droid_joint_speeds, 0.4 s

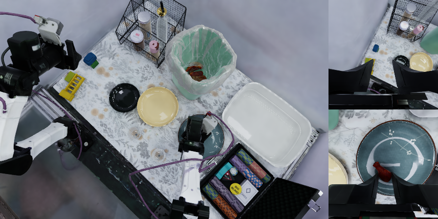R joints 31 106 65 -23 15 28, 356 -128 30, 49 -1 -87, -2 -100 0, 39. L joints 24 56 72 -51 1 -1, 247 411 300, 75 33 -57, 40 -91 1, 59. Camera 188 -95 963, 18 16 -97, 66 -75 0

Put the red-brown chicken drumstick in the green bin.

[0.10, -0.29, 0.20, -0.12, 0.03, -0.14, 0.81, 0.00, 0.00, 0.00, 0.00, 0.00, 0.00, 0.35]
